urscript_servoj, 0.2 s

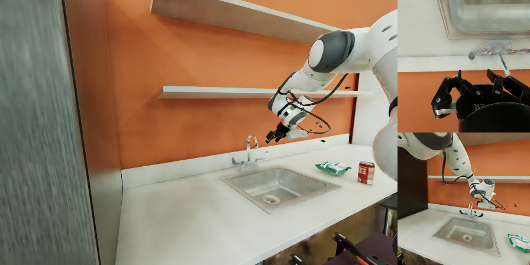R joints -29 34 1 -95 55 158 -77, 724 -360 295, 67 1 -75, -1 100 0, 78. Camera -49 456 513, 92 -37 -13, -38 -93 -4
servoj([-0.4981, 0.5858, 0.0166, -1.6540, 0.9518, 2.7571, -1.3407])
rq_move(29)

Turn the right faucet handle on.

servoj([-0.4727, 0.6847, -0.0001, -1.5268, 0.9203, 2.7492, -1.2823])
rq_move(148)
